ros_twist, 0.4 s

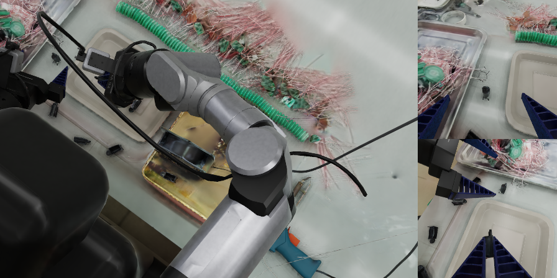R 286 173 95, -27 66 -70, 93 37 -1, 12. L 246 309 74, 81 23 -55, 27 -96 0, 103. Camera 156 -201 1197, 14 10 -98, 58 -81 0

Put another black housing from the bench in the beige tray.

right_twist: {linear: {x: 0.006, y: 0.001, z: -0.005}, angular: {x: -0.01, y: -0.01, z: -0.02}}
right_gripper: {position: 0.007}
left_twist: {linear: {x: 0.000, y: 0.000, z: 0.000}, angular: {x: 0.00, y: 0.00, z: 0.00}}
left_gripper: {position: 0.103}
